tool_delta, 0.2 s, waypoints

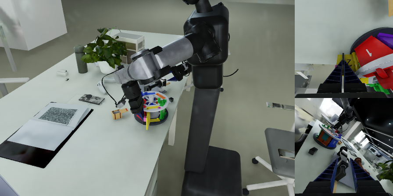R 136 718 1383, -71 0 -70, -53 -65 54, 41. L -25 765 977, 25 97 -5, 20 0 98, 7. Camera 834, 0 54 84, 100 0 0

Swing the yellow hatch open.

R500500500500500500501 L500498500500500500515
